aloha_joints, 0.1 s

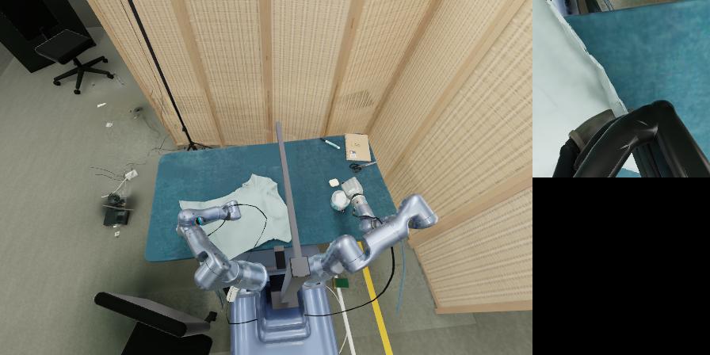R joints 28 -45 5 -125 -47 62 -67, 354 -401 195, -1 0 -100, 97 23 0, 93, tips -42 78 131, -47 159 132, -52 85 92, -53 85 63, -65 89 49. L joints -55 -91 -36 -86 -47 122 51, 264 422 122, 7 11 -99, 10 99 12, 10, tips 7 92 111, 28 109 141, 33 71 96, 41 79 75, 56 80 64. Camera -157 47 1321, 50 -2 -86, -9 -100 -3
[-0.968, -1.597, -0.626, -1.505, -0.812, 2.131, 0.892, 0.10, 0.007, 0.092, 0.111, 0.028, 0.109, 0.141, 0.033, 0.071, 0.096, 0.041, 0.079, 0.075, 0.056, 0.080, 0.064, 0.486, -0.790, 0.094, -2.181, -0.821, 1.090, -1.173, 0.93, -0.042, 0.078, 0.131, -0.047, 0.159, 0.132, -0.052, 0.085, 0.092, -0.053, 0.085, 0.063, -0.065, 0.089, 0.049]

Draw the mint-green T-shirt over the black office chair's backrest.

[-0.902, -1.533, -0.616, -1.579, -0.842, 2.157, 0.864, 0.00, 0.007, 0.092, 0.111, 0.028, 0.109, 0.141, 0.033, 0.071, 0.096, 0.041, 0.079, 0.075, 0.056, 0.080, 0.064, 0.486, -0.790, 0.094, -2.181, -0.821, 1.090, -1.173, 0.98, -0.042, 0.079, 0.131, -0.047, 0.159, 0.133, -0.052, 0.085, 0.092, -0.053, 0.085, 0.063, -0.065, 0.089, 0.049]
